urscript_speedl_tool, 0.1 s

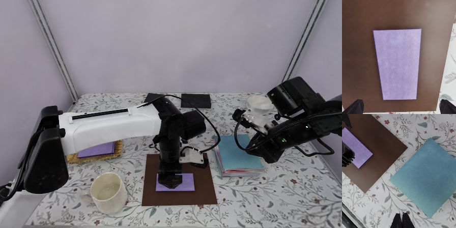R 218 403 319, -34 87 35, 71 0 70, 0. L -4 511 314, 3 100 -1, -2 -1 -100, 84. Camera 578, -1 64 77, 100 1 0

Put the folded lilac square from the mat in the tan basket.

speedl(in_tool([0.000, 0.000, 0.000, 0.00, 0.00, 0.00]), a=5) # right
rq_move(255) # right
speedl(in_tool([0.004, 0.003, 0.028, 0.00, -0.03, -0.01]), a=5) # left
rq_move(8) # left
